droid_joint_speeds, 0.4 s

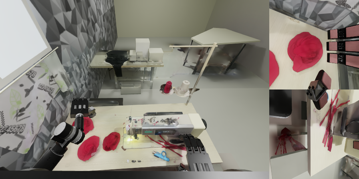R joints 57 -95 -85 -84 -7 -44 -6, 313 -306 95, 62 66 -43, 67 -73 -15, 106, tips -33 87 165, 57 192 211, 52 218 186, 34 245 163. L joints 60 77 123 86 46 -55 130, 625 392 143, 64 -44 -63, -44 -88 17, 42, tips -22 -99 157, -31 -140 156, -36 -161 132, -36 -179 105. Torso joints 14. Base. Camera 107 0 884, 73 1 -68, 0 -100 -1

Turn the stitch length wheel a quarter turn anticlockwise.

[0.03, -0.18, 0.08, 0.11, -0.29, -0.14, -0.58, 0.09, 0.000, 0.000, 0.000, 0.000, 0.000, 0.000, 0.000, 0.000, 0.000, 0.000, 0.000, 0.000, 0.00, 0.00, 0.00, 0.00, 0.00, 0.00, 0.00, 0.66, 0.000, 0.000, 0.000, 0.000, 0.000, 0.000, 0.000, 0.000, 0.000, 0.000, 0.000, 0.000, 0.000, 0.000, 0.000, 0.003]
